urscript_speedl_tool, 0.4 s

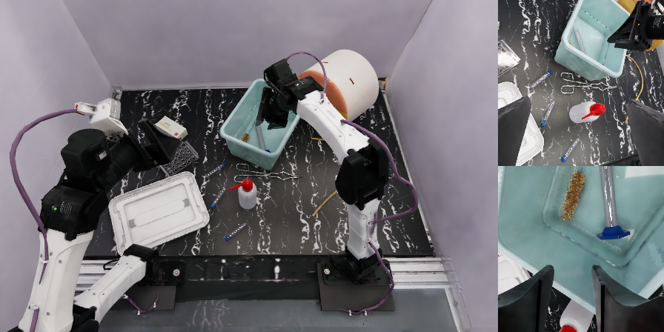R 40 756 599, -29 84 46, 93 35 -5, 37. L -214 575 396, 32 32 89, 86 -49 -13, 90. Camera 949, -1 86 50, 100 1 0

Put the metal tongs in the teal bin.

speedl(in_tool([-0.020, 0.036, -0.079, 0.35, 0.07, -0.63]), a=5) # right
rq_move(147) # right
speedl(in_tool([0.000, 0.000, 0.000, 0.00, 0.00, 0.00]), a=5) # left
rq_move(0) # left
